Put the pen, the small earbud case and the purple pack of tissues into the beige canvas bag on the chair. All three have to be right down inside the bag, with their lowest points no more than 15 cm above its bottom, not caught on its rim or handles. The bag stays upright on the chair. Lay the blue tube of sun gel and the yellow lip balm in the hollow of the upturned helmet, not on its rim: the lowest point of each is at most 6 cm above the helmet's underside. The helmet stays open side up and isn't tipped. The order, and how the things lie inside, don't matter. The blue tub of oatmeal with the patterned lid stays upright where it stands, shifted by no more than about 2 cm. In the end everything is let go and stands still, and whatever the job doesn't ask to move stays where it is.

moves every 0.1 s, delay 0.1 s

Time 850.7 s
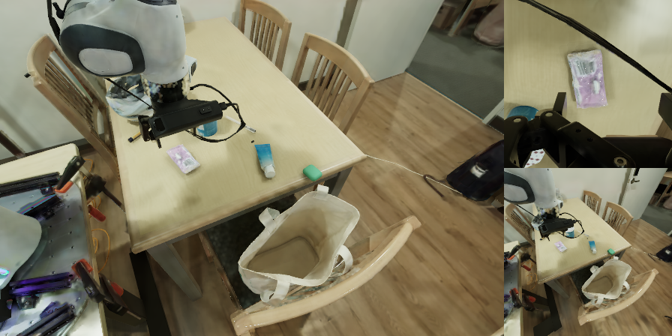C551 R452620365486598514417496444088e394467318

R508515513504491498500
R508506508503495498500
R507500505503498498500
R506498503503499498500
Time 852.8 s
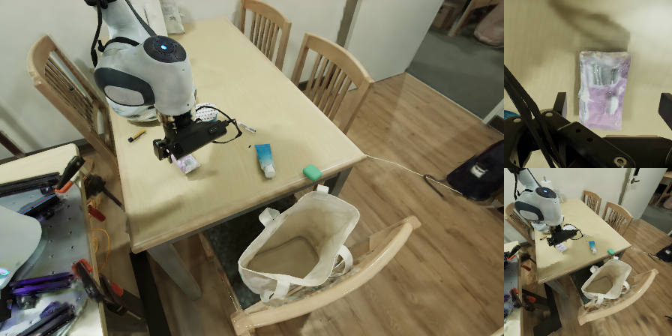C551 R450640372486598516424500435088e408479333

R502524505
R502515504
R502510503
R502506502
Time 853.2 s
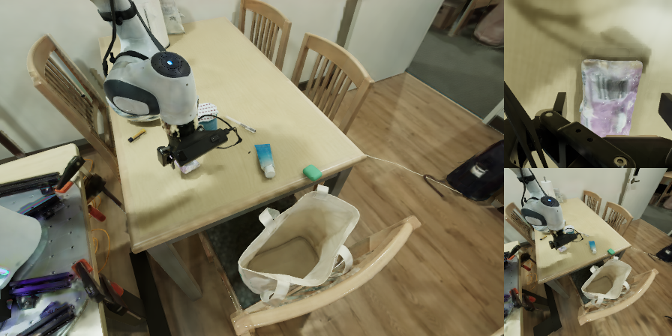C551 R450647373486598515424499435088e412484337

R501504501
R501504500
R500504500
R500504500
R500503500
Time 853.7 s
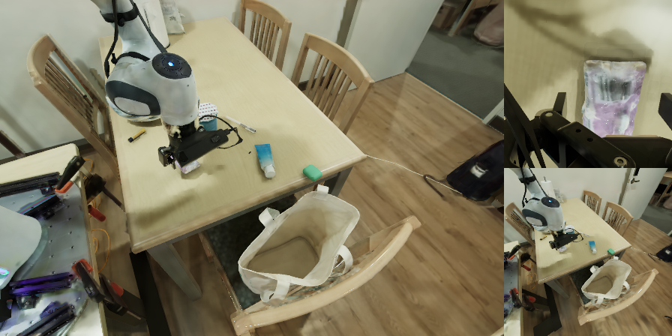C551 R450648373486598516424500435088e413485337

R501502500
hold
hold
hold
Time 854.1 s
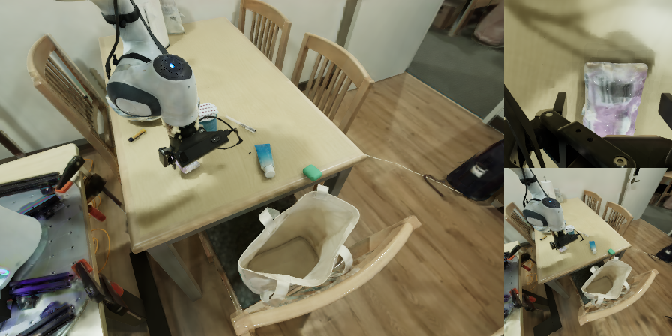C551 R450648374486598515424499435088e414485337

hold
hold
R500504499500500500460
R500508499500500500460
R499508500500500500460
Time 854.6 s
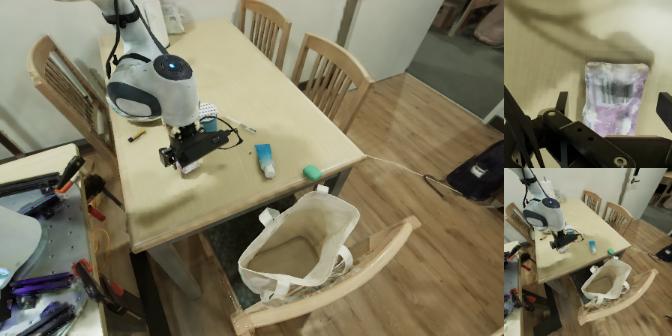C551 R450649373486598515424500435080e414486337

R499506501500500500460
R499504501500500500460
R500501502501500500460
R499501501501500500460
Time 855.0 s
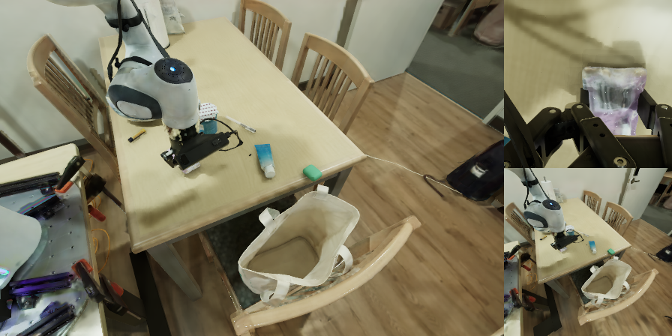C551 R451650373486598515424500435049e415487338

R499501501500500500460
R499501501500500500460
hold
hold
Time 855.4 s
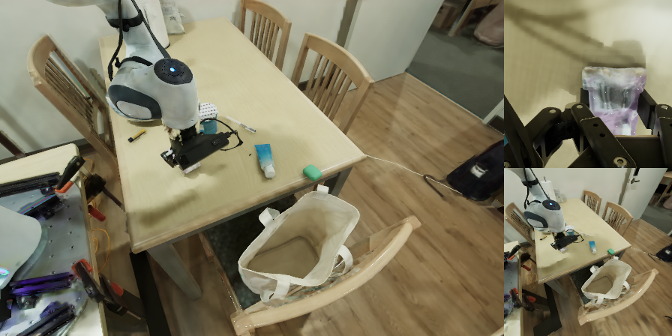C551 R450650373486598516424500435049e415486337

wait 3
R500492500
R500483500
R504462496
R509441492499501500490
R520426480498503499490
R527418468497504499490
R535425455496506499490
